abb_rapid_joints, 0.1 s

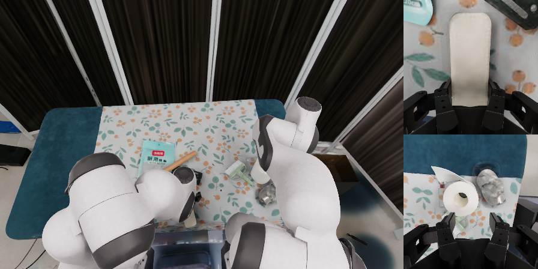R joints -24 -33 5 -157 3 124 16, 332 -366 255, 0 0 -100, -99 -13 0, 52. L joints 66 -11 -128 -165 -45 168 -78, 211 3 27, 0 0 -100, 25 -97 0, 49. Camera -121 -33 1104, 55 -3 -83, -1 -100 3
T_ROB_R: MoveAbsJ [-24.1,-33.0,5.0,-156.5,3.4,123.6,15.6], vmax, fine, tool0;
T_ROB_R: g_MoveTo 52.0;
T_ROB_L: MoveAbsJ [66.0,-10.7,-127.8,-165.3,-44.9,168.5,-77.6], vmax, fine, tool0;
T_ROB_L: g_MoveTo 48.6;

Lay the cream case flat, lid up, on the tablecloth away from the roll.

T_ROB_R: MoveAbsJ [-24.1,-33.0,5.0,-156.5,3.4,123.7,15.7], vmax, fine, tool0;
T_ROB_R: g_MoveTo 51.8;
T_ROB_L: MoveAbsJ [62.5,-9.6,-123.8,-166.0,-42.0,168.5,-79.9], vmax, fine, tool0;
T_ROB_L: g_MoveTo 8.7;
